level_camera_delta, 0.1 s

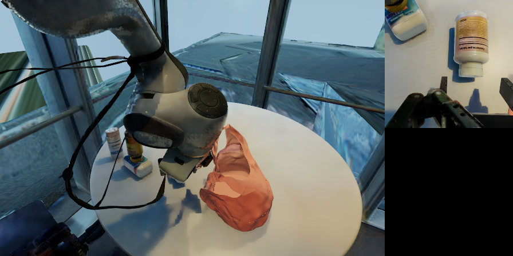R -24 454 481, -14 89 44, 95 0 30, 69. Camera 525, 1 53 85, 100 -1 0

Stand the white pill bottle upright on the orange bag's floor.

R501516510501501500499
